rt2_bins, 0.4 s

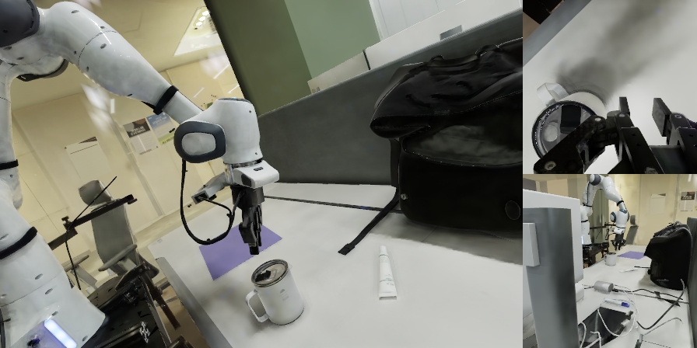R 417 -145 130, -19 18 -96, 70 71 -1, 31. Camera 197 -704 415, 48 85 -21, 76 -52 -38

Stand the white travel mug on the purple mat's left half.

0 123 71 132 131 128 119 0
